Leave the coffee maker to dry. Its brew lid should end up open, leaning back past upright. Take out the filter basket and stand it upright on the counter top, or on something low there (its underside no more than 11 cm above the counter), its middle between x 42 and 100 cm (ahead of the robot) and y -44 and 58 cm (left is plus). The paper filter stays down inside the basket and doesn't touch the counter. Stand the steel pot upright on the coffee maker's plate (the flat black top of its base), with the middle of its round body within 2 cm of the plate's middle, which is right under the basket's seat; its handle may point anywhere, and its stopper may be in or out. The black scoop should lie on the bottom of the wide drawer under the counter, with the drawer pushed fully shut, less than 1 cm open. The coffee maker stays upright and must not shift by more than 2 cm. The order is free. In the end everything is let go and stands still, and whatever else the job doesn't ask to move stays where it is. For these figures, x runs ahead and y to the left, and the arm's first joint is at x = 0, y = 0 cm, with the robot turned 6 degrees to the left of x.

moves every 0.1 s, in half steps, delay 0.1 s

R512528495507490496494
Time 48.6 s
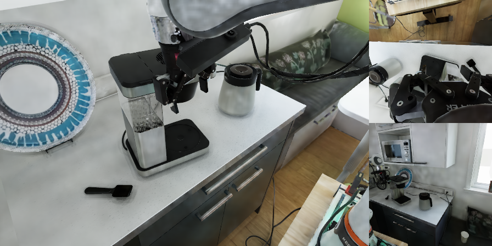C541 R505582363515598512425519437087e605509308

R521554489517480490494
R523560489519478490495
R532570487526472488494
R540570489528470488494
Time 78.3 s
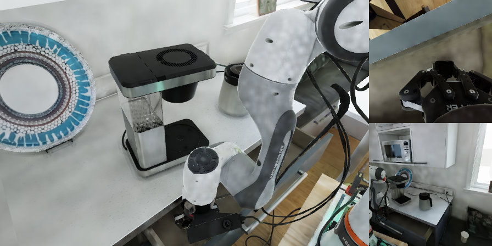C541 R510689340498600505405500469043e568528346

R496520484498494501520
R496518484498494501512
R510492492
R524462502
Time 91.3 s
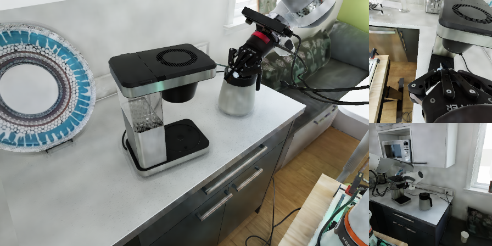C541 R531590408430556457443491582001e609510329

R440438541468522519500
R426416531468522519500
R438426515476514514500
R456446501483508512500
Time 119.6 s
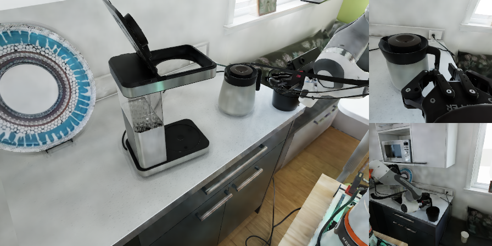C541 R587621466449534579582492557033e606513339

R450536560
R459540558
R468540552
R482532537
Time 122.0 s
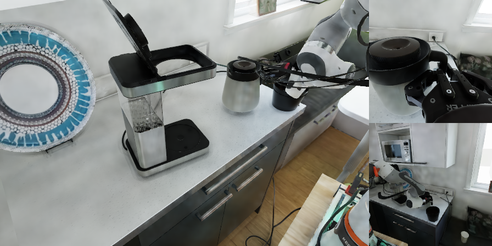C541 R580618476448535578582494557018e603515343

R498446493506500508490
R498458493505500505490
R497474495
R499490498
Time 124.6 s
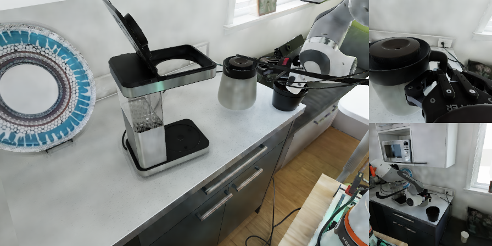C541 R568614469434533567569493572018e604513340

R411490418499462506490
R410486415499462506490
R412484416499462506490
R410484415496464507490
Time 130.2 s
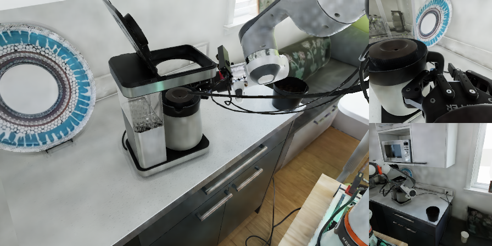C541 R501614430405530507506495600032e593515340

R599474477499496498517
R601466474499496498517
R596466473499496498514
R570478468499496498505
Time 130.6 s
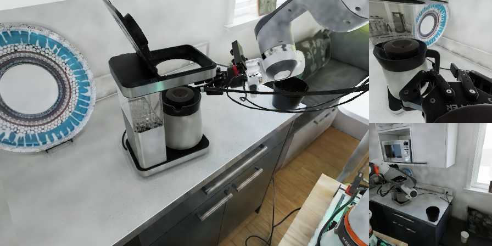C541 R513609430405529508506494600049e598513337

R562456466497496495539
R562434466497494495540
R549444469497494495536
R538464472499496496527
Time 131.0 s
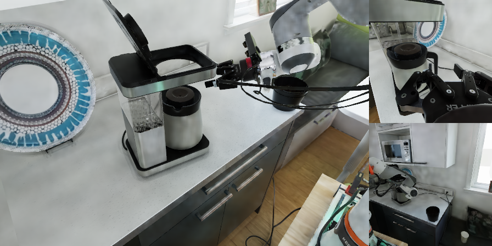C541 R520600429405529507506495600070e605511332

R523492473499496496518
R515514473498496493508
R512524478498496493500
R511524480498496493500
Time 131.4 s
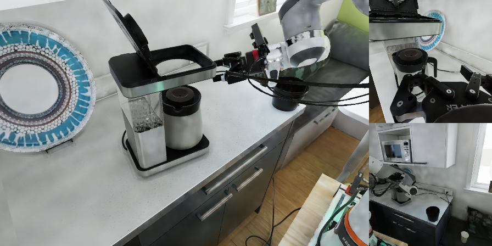C541 R522598427405529507506495600088e608510328

R510518486498496493500
R506508491
R503500497
hold
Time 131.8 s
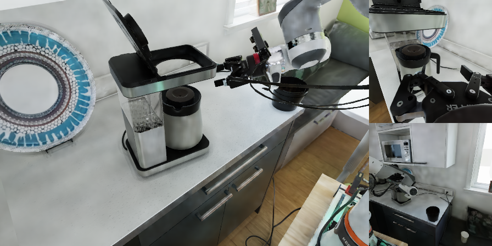C541 R523600426405531505504496600088e608510328

hold
hold
hold
hold
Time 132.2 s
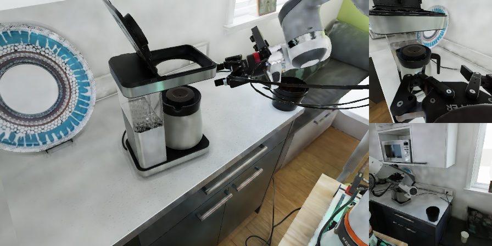C541 R523599426405531505504496600088e609510327

hold
hold
hold
hold
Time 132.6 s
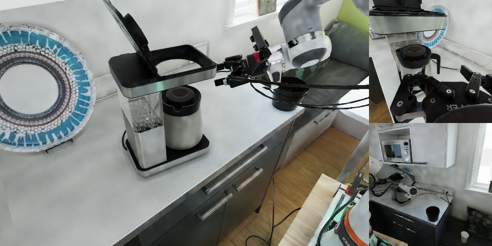C541 R523599426405531505504496600088e609510327

hold
hold
hold
hold
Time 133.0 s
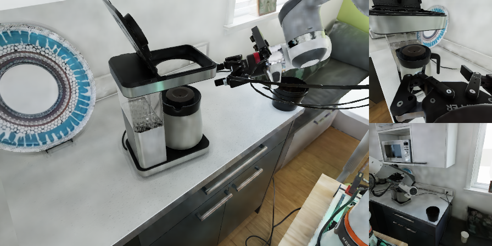C541 R523599426405531505504496600088e609510327

hold
hold
hold
hold
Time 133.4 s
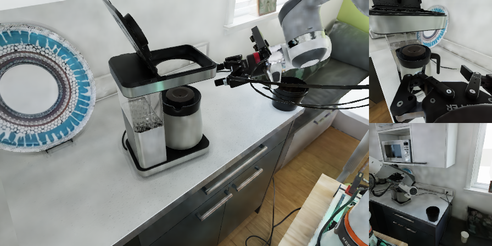C541 R523599426405531505504496600088e609510327

done
